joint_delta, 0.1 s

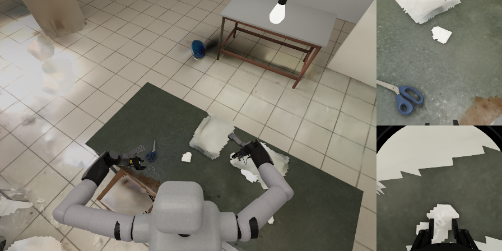R joints 56 51 -78 -62 48 45 28, 507 -348 40, 23 15 -96, 54 -84 0, 30. L joints -48 73 73 -90 -36 16 -48, 412 282 123, 20 -51 -84, -93 -37 0, 40. Camera -84 -12 1394, 53 0 -85, -1 -100 0

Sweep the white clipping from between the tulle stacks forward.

R500498498505499497502480 L500500500500500500500499
